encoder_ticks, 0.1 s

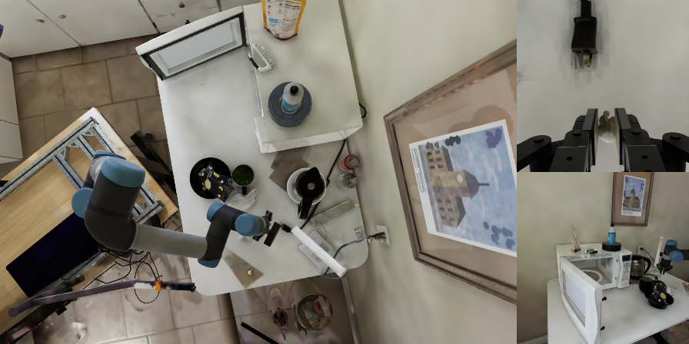R joints -212 -60 103 -149 -90 8, 633 -245 109, 23 -16 -96, -65 -76 -3, 13. Camera 629 -106 1525, 1 6 -100, 97 -22 0
-368,1368,3215,354,1019,2143,13

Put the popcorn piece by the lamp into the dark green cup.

-313,1301,3234,465,999,2304,13
